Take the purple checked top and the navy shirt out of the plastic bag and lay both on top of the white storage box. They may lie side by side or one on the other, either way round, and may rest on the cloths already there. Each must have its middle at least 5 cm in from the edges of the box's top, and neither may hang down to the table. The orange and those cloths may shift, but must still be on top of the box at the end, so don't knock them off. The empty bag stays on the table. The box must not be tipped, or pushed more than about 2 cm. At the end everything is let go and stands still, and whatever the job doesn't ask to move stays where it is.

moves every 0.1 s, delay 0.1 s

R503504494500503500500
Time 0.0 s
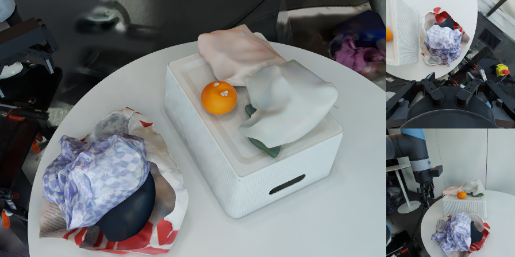C555 R429641377501600502420502440085

R506508489500505500500
R514520474500517500500
R520529464500526501500
R524538456500538501500
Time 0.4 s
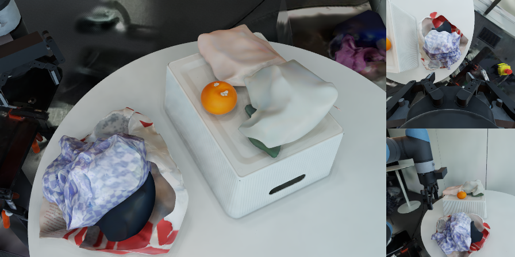C555 R432644371502600501413502450085

R524540456500542501500
R523545457500545501500
R522547459501545501500
R518551466501540501500
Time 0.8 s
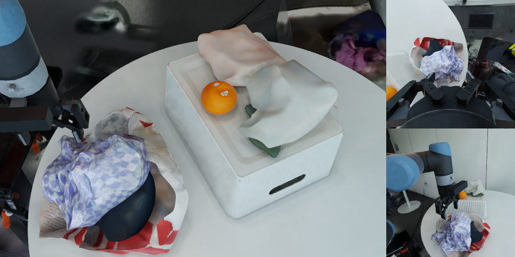C555 R442659355501600500400501501085

R515553471500535501500
R508543484500522502500
R503532492500512501500
R498515500501503501500
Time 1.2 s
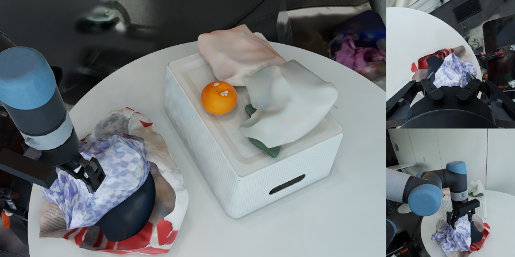C555 R447675345500600499408501539085

R498508501
R498502501
R499503501
R499502501
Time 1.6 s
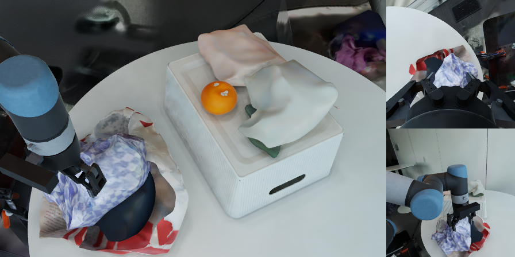C555 R447677345500600500409500540085

hold
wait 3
R497507497
R495513494
R491529489
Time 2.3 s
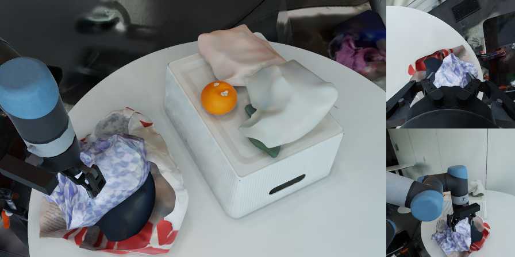C555 R446679345500600500409500541085

R488541486
R490550489
R495549494
R499539499
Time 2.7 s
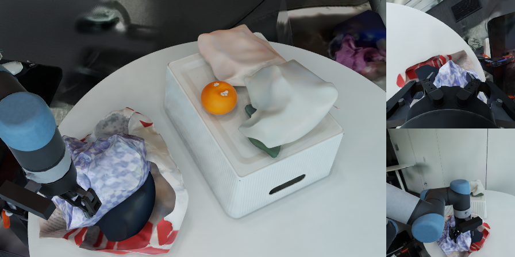C555 R443693341500600500409500541085

R500530499
R500520500
R500518500
R499510500
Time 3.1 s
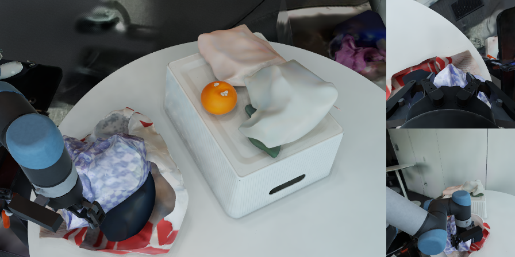C555 R443704340500600500409500541085

R500505500
hold
hold
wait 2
R500500500500500500460
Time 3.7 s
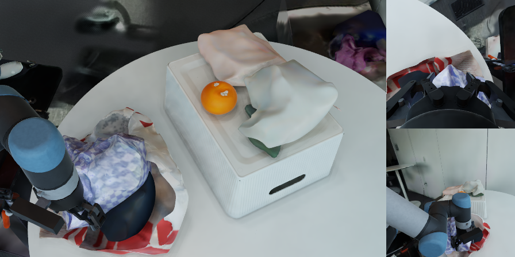C555 R443706340500600500409500541085

R500499500500500500460
R500499500500500500460
R500500500500500500460
R500500500500500500460
